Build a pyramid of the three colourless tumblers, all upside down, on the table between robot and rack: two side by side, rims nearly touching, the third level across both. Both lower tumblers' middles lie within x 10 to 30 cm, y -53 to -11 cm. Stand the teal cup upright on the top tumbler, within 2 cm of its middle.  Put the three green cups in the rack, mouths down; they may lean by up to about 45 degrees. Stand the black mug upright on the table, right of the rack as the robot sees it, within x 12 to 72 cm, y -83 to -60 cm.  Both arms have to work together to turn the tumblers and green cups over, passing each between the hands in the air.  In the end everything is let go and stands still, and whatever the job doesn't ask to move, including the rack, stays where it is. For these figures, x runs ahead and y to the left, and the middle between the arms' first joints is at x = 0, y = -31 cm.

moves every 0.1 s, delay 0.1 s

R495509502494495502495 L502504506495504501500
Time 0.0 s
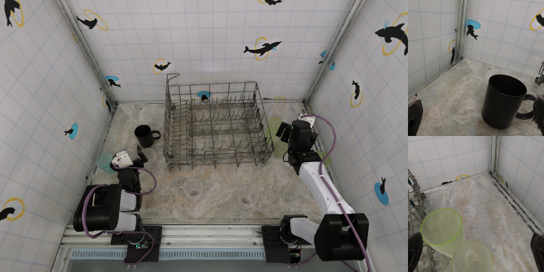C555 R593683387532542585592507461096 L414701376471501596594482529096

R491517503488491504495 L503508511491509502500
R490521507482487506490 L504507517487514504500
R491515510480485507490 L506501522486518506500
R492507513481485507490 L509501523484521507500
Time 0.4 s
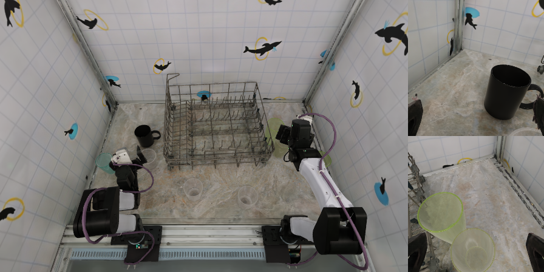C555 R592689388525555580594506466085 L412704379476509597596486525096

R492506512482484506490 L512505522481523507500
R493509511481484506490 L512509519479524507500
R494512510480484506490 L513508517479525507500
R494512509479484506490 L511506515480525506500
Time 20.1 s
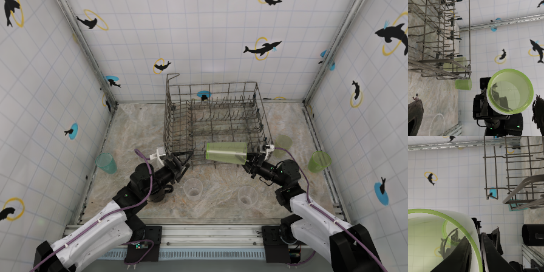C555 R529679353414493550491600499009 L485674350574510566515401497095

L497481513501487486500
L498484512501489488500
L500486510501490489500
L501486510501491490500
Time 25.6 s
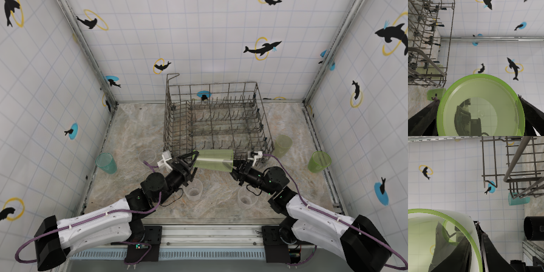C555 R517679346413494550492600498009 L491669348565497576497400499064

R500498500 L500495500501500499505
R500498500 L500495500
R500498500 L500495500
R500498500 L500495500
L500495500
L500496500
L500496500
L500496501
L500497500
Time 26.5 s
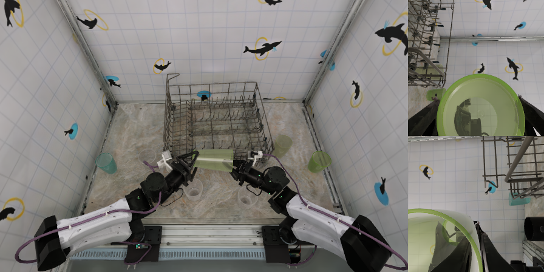C555 R517679346414493550492600499009 L491668348565497576497400499064

L500498500
hold
hold
R500501500499500500532
R500501500499500500531
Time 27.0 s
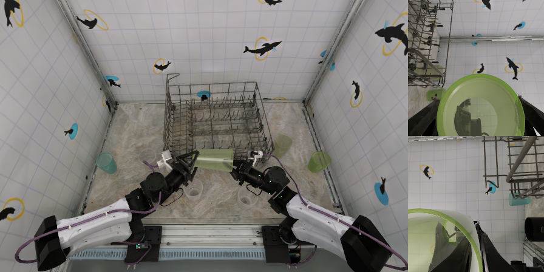C555 R517679346414493550492600500016 L491668348565497576497400498064

R500502501499500500518
R500503501
R500503501
R500503501
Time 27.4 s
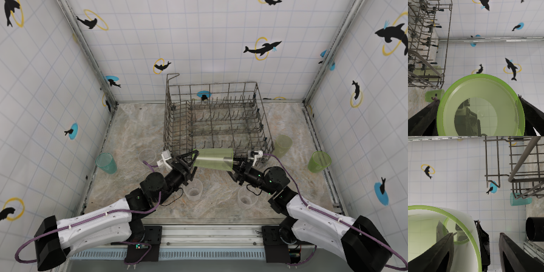C555 R517678345414493550491600500040 L491667349564496576496400498064

R505505500499494499500 L501502502499505500500
R510506499498487498500 L502503504499509501500
R519513505496486494500 L500504512499510504500
R523518506493485491500 L501506515498511507500
R515517500493486492500 L504507510498511508500
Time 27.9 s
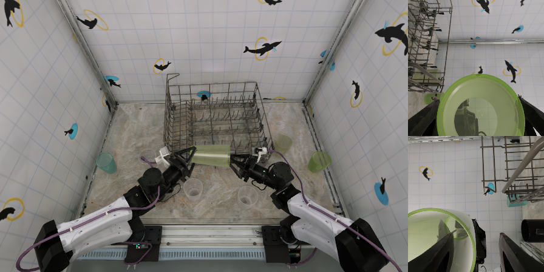C555 R523679350413495548494600498040 L488667353564496576496400498064

R514517498496488489540 L507506514498511513500
R515516498499490486540 L509506521499510519500
R516513501501492485535 L508505524499508520500
R519508502505493483517 L507506525500508522500
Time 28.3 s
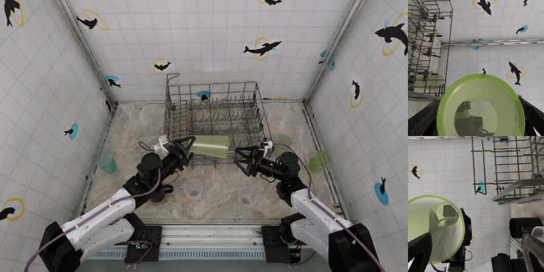C555 R530680354411504545503600497083 L488663363566500575503400498064

R521506501508492482508 L508508525500508524500
R517508498506492485500 L507512518500507521500
R518509498507490484500 L506514518500508522500
R519513499506489481500 L505517519500509524500
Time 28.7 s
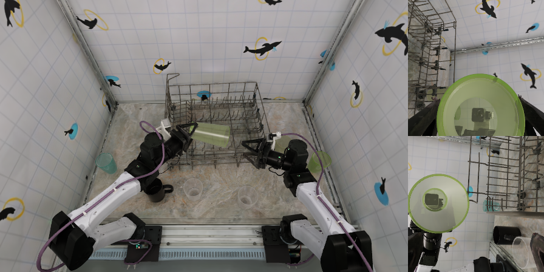C555 R537677359412512545519598509095 L489659373566508574519402494064

R526512504508488479500 L504517526501509527500
R528511503509487478500 L503520526501509528500
R528516500507485478500 L503526523500510529500
R528519497506484478500 L502529521500510529500
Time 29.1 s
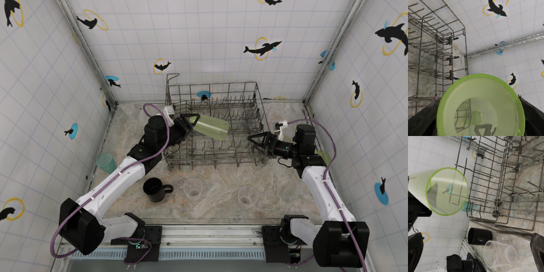C555 R546675366415527544540589523095 L490657384565519573538408489064

R528520495505483479500 L500532521499510529500
R529521493504483479500 L499534520499511530500
R530522493503483479500 L498534521499511530500
R532524494503484479500 L498534521498511530500
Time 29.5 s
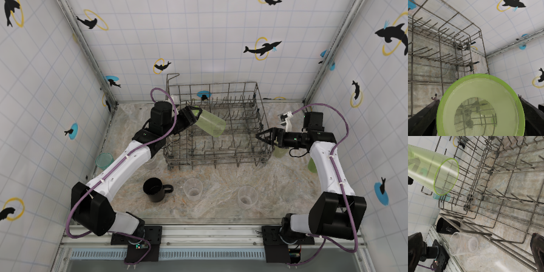C555 R557677372419544539557572538095 L491660394562532572559421484064

R534526493503484479500 L498534520498510529500
R535526492502485479500 L497534520498510529500
R536526493502485479500 L495534521498509530500
R537526494502485479500 L492534522498508531500
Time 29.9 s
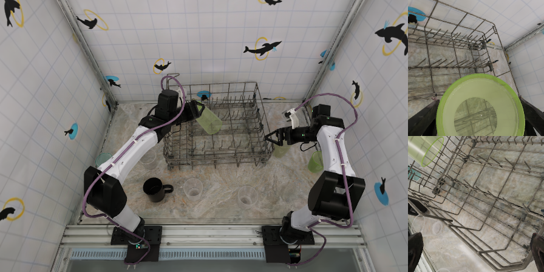C555 R569682376428560535568551553095 L493664404559543568574438475064

R538527495501485479500 L491533522498507530500
R539527495500485480500 L490533520498507530500
R528522492498488487500 L489531511496505524500
R528522493498489488500 L490530511496506523500
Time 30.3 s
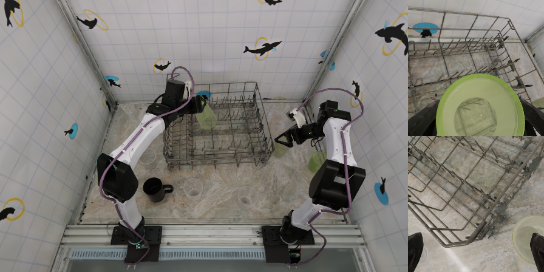C555 R582687380441573533571528565095 L494666413552552568585458468064

R528522494498489488500 L491528512497506523500
R526519496498490490500 L493526512497506520500
R523520496497491492500 L492528511496505519500
R519519496497491494500 L492529508495505518500
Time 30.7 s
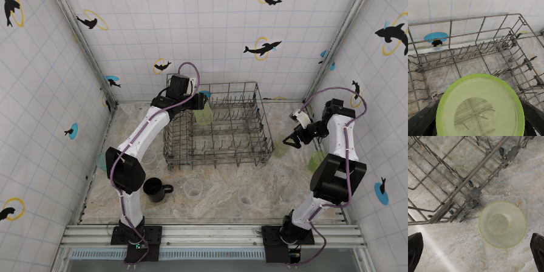C555 R591691383451581532568512573095 L494668419546557568589473463064

R517519496497492495500 L493528508496505517500
R515517496497493496500 L492528506495504516500
R511515496497495498500 L492527503494503514500
R507514496498496499500 L493526503494503512500
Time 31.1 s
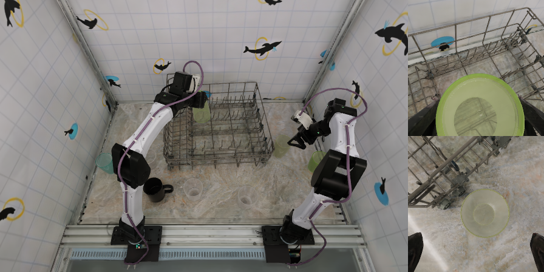C555 R597695384456585531563504578095 L495669424542559569590483459064

R505515496497497500500 L493526502494503511500
R504517495497497501500 L494526502494503511500
R503519494496497501500 L494526503494502511500
R502521493495498502500 L494526503494502510500
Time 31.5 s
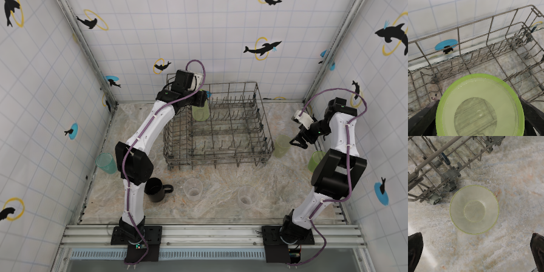C555 R599696386460586533560498580095 L495669427540560569590489457064

R501522492494498502500 L494526502493502510500
R499522490492499504500 L493526498493502509500
R497521488492499505500 L493526496492502508500
R496519487492500506500 L493526494492501507500
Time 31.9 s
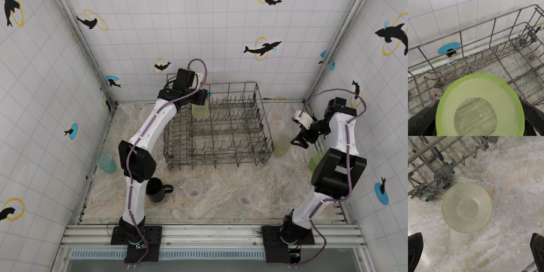C555 R601697388462586533558494581095 L495670429539560570590493456064

R495518487492500506500 L493525494492501506500
R495517486492500506500 L493525495492501506500
R495517486492500506500 L493525495492501506500
R496514488493500506500 L494523495493501505500
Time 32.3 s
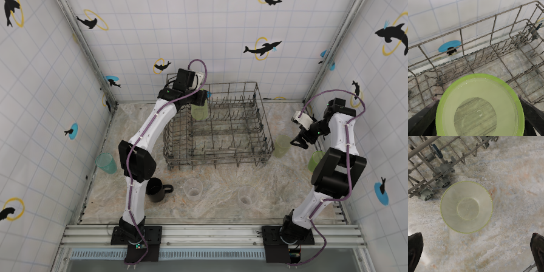C555 R601698387462587532558495581095 L495671428538562569590494456064

R496509491494500505500 L495518496494500504500
R495503493496500504500 L497510497497500502500
R494500495498500503500 L499506498
R495498497 L500504499
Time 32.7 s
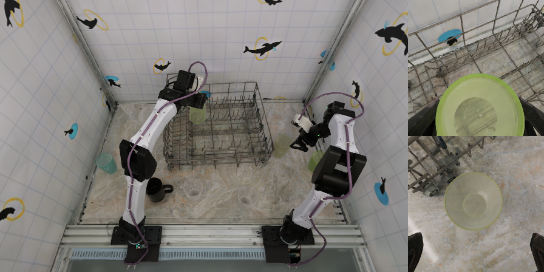C555 R601702385460587528558501581095 L494675427536566566590495456064

R496498498 L500504500
R497497499 L500503500
R498497500
R499497500
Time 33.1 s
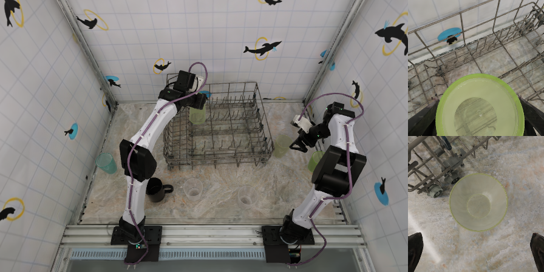C555 R600702385458587527558503581095 L494676427536567565590495456064

R500497501
R500497500 L500498501
R500497500 L500497501
R500497501 L500497501
R500498501 L500497501
R500498500 L500497501
R500498500 L500497501
R500498500 L500497501
R500498500 L500497501
R500498500 L500497500
L500498500
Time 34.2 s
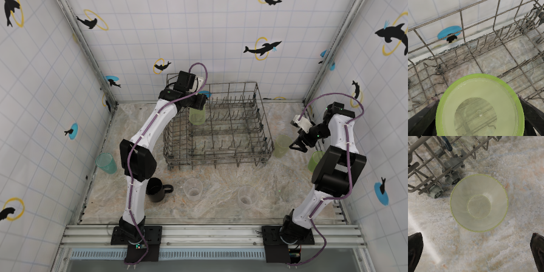C555 R600702385458587527558502581095 L493677427536568565590495456064

L501498500
L501497500
L501495501
L501495500
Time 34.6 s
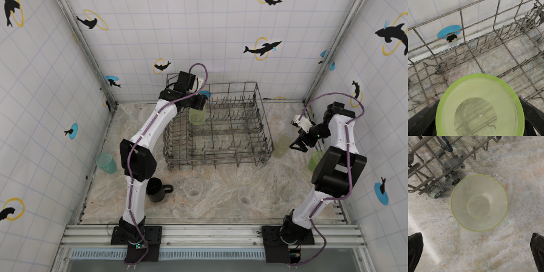C555 R600701384458587528558502581095 L493677427535568564590495456064

L500496500
R501503501 L500496500
R501506501 L501497499502500498500
R502508501 L501498499503500498500
R503509503 L500499498503500498500
R503509505 L500491497505500497500
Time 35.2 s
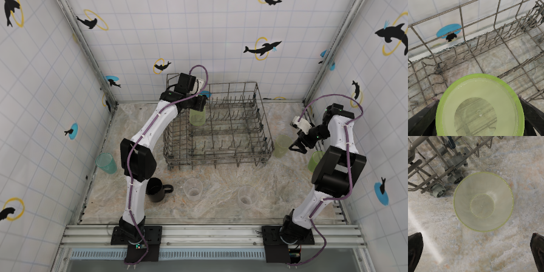C555 R599703383457587526558504581095 L494681428535568564590495456064

R504509505 L501482497507500496500
R504509506 L501479497507500496500
R504509506 L501479498507500495500
R505508506 L502483498506500496500
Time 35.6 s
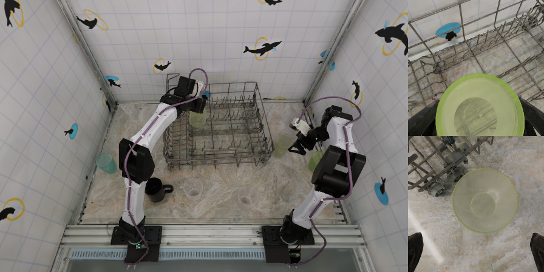C555 R599706383457587526558504581095 L493682427536566566590495456064

R504509506 L501487497505500497500
R504510505 L502488498504500497500
R504511505 L501487497504500497500
R504511505 L501486497504500497500
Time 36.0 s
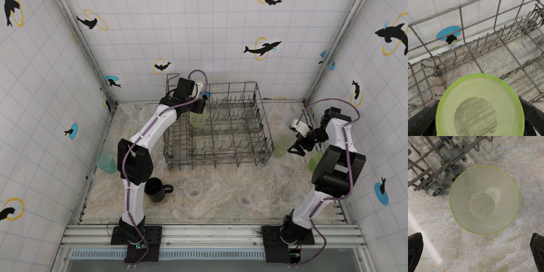C555 R599708383458587526558504581095 L493682427537564567590495456064

R504511506 L501487496504500497500
R504512506 L501487497504500497500
R504513506 L501487497504500497500
R504513506 L502487497504500497500
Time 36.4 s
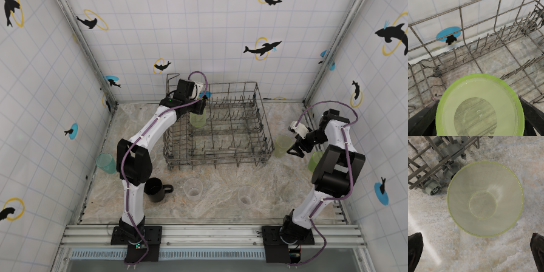C555 R599711383458587527558503581095 L493683427537563568590495456064

R504512506 L502486496504500497500
R502512507 L501487496503500497500
R501512508 L502487496503500497500
R499513508 L502488497503500497500
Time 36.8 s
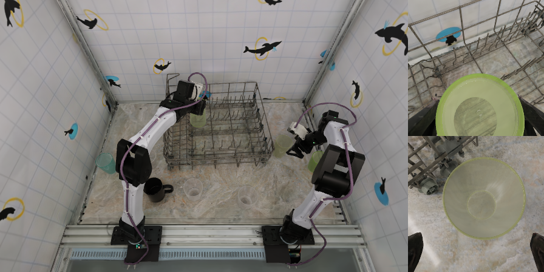C555 R599712384458587528558502581095 L493684427537562569589495456064

R498514509 L502490496503500497500
R497515509 L502490496503500497500
R496514509 L501489496502500497500
R494513509 L502488497503500497500
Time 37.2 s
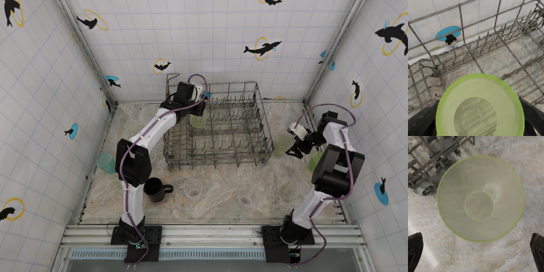C555 R599714384459586529559501581095 L493685427537562569589495456064

R493513510 L502489497503500497500
R492513510 L502492497502500497500
R493513509 L502491496502500497500
R493513509 L502492497502500497500
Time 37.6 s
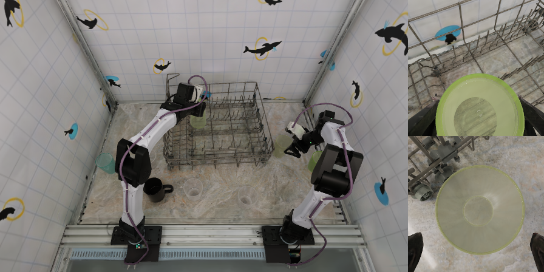C555 R597714386459586530559500581095 L493686427538562569589495456064

R493513509 L502494496502500497500
R493513509 L502494496502500497500
R493513510 L502493497502500497500
R493513511 L502492497503500497500
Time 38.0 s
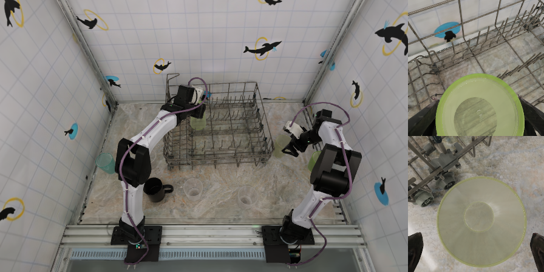C555 R595714387458586530559501581095 L493689427537562569590495456064

R493512511 L502491497503500497500
R494511512 L502493497503500497500
R494510513 L502493498503500497500
R495510513 L502492498503500497500
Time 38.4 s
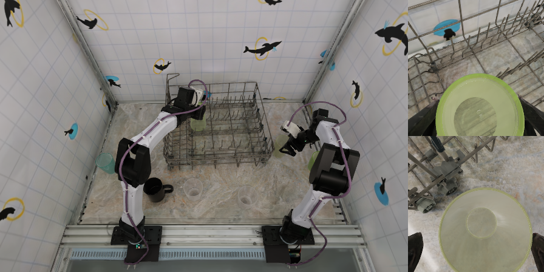C555 R593715388458586529558502581095 L493691427537562569590495456064

R497509512 L502492498503500497500
R500508511 L502493498503500497500
R502508511 L502493497502500497500
R502508510 L502493497502500497500
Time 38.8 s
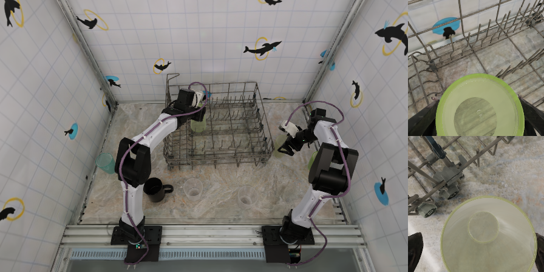C555 R591715389457586528559503581095 L493694427537562569590495456064

R502506509 L502493498503500497500
R503502507 L502493498503500497500
R503499505 L502494498502500498500
R502500502 L502493498502501498500
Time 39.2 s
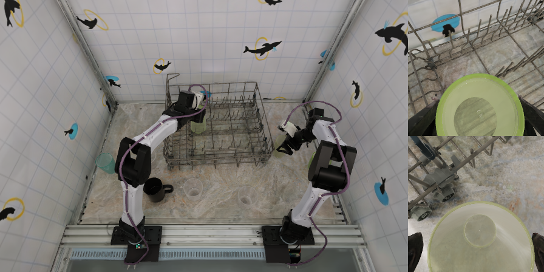C555 R591717391457586528558503581095 L493696427537562569590495456064

L502494498502501498500
R501502499 L502498497
L502499497
L503498497
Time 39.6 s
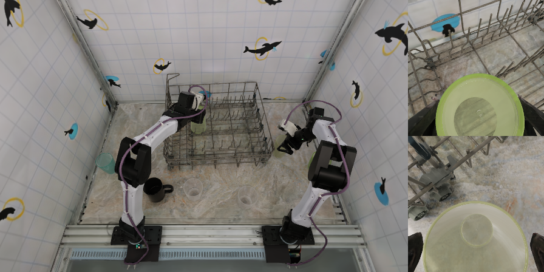C555 R592717391459587528559502581095 L493697427538561570590495456064

L503498497
L502498497
L503499497
L503500497
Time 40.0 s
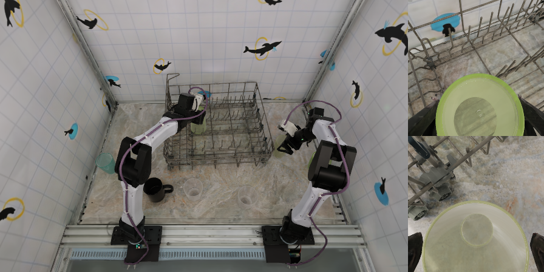C555 R592717391459587528559502581095 L493699427538560570590495456064

L503501496
L503503496
L502505496
L502507495
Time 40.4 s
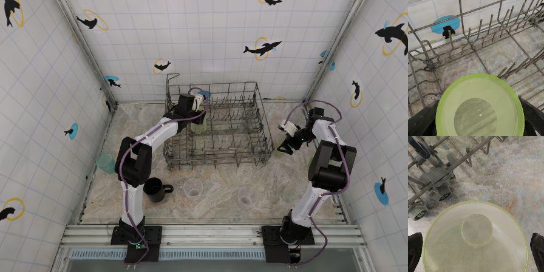C555 R592717391459587528559502581095 L493699427538559571590495456064

L502508495
L501510494
L501512494
L501514493497501500500
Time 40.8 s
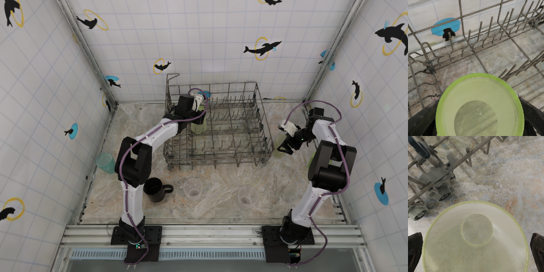C555 R592717391459587528559502581095 L493699428538557572590495456064

L501515493496501500500
L501517492496501500500
L500500500500500500500
hold
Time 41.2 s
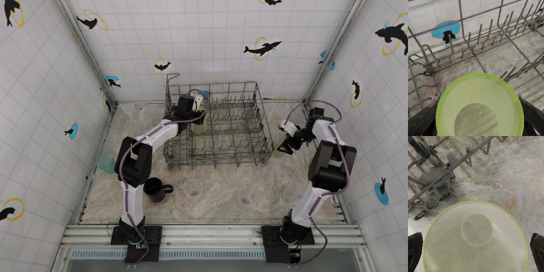C555 R592717391459587528559502581095 L494699428539555574590496456064

hold
hold
R500500500500500500495 L500501499499500500532
R500500500500500500495 L500501499499500500532
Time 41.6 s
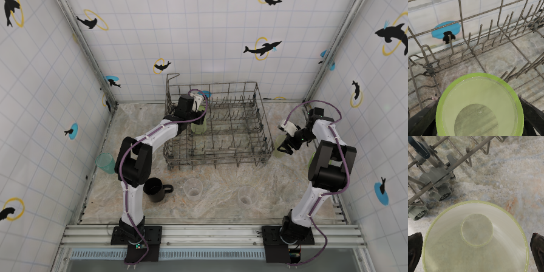C555 R592717391459587528559502581094 L494699428539555574590496456071

R500500500500500500490 L500501499499500500517
R500500500500500500490
R500500500500500500490
R500500500500500500490
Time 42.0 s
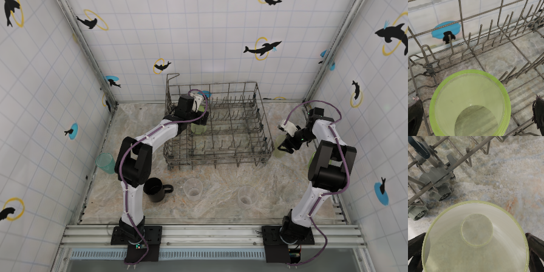C555 R592717391459587528559502581081 L494699428539555574590496456095

R500500500500500500490
R500500500500500500490
R500500500500500500495
R500500500500500500495
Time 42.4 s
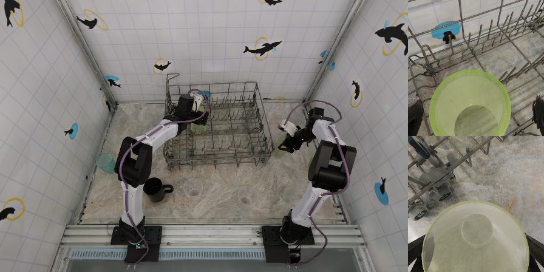C555 R592717391459587528559502581075 L494699428539555574590496456095

R496488493496500502495 L496495490498500501500
R492475485493500504505 L491489481497500501500
R492464471491503510500 L488475473498500500500
R493460456490507516500 L486465467500500499500
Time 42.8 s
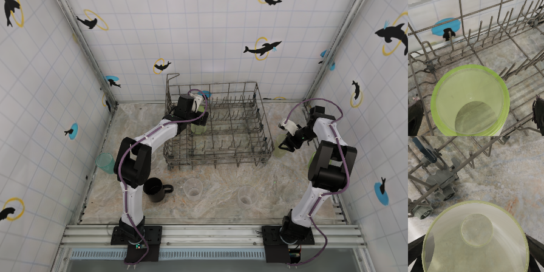C555 R591714390458587526559505581075 L493697426539557573590495456095

R490464446490510519500 L492468465500498493500
R490465444492511519500 L499478465498497488500
R484473446493510518500 L506490467496496486500
R477478449492510520500 L513494467495495484500
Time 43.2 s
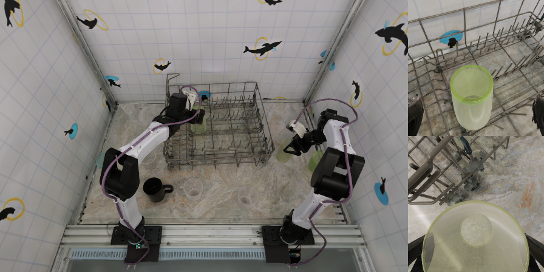C555 R593705378450584523564518574075 L489684417540552576591490459095

R473479451492511522500 L521491464495495481500
R474480460493510520500 L520489470497495483500
R470478464494511521500 L518483470498493481500
R466476468494512522500 L517480470498492479500
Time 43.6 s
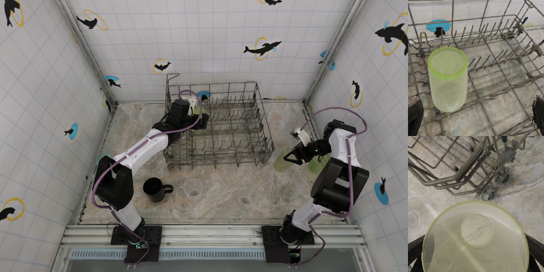C555 R589702365441578523568532566075 L493681407545550574590474464095

R469479472495511520500 L514485474499493482500
R465477478495511521500 L515482472499493481500
R461476482496512522500 L514481470499492479500
R465479485496510520500 L511485474499493482500
